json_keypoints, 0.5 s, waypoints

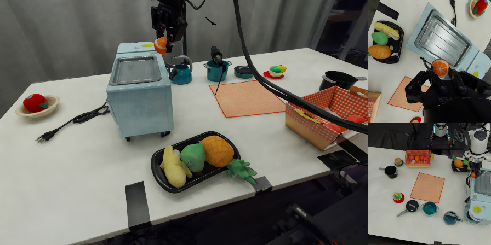R 711 209 271, 16 20 -97, 93 30 22, 46. Camera 139 386 437, 72 -30 -63, -40 -91 -3
{"arm": {"points": [692.0, 184.4, 386.7, 680.5, 199.2, 263.7, 741.4, 218.8, 277.9]}}

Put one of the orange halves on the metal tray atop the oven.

{"arm": {"points": [759.5, 255.3, 371.0, 764.1, 270.6, 251.4, 787.8, 277.2, 255.8]}}
